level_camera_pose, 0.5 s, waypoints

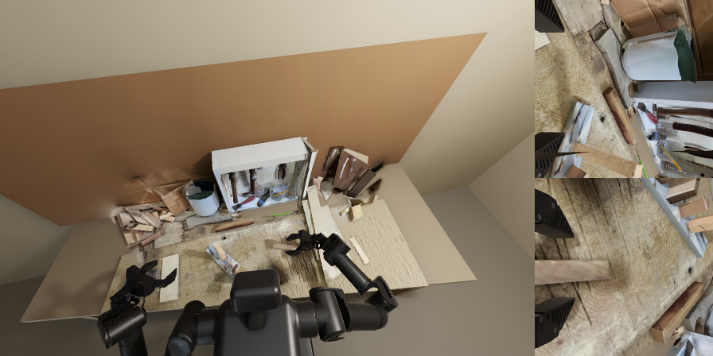R 83 1209 453, -72 68 10, 14 0 99, 73. L -515 1022 301, 27 59 76, 94 0 -34, 108. Camera 1244, -2 77 63, 100 3 0
R521802363428568510514500599073 L371756325527559576594500466108

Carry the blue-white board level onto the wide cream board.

R513794351435576496463474589108 L377771349534563570590500456108
